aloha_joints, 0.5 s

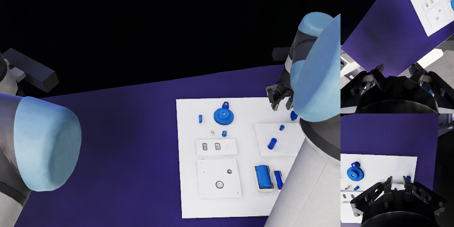R joints -209 -73 116 -133 -90 -22, 511 -378 63, 0 -1 -100, -12 -99 1, 34. L joints -205 -117 115 -89 -89 18, 331 251 317, 2 2 -100, -68 -73 -2, 85. Camera 7 61 803, 58 -11 -81, -19 -98 0
[-3.570, -2.042, 2.011, -1.545, -1.551, 0.322, 1.00, -3.647, -1.280, 2.027, -2.317, -1.574, -0.383, 0.40]

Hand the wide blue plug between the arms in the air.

[-3.570, -2.042, 2.011, -1.545, -1.551, 0.322, 1.00, -3.743, -1.295, 2.046, -2.320, -1.575, -0.483, 0.40]
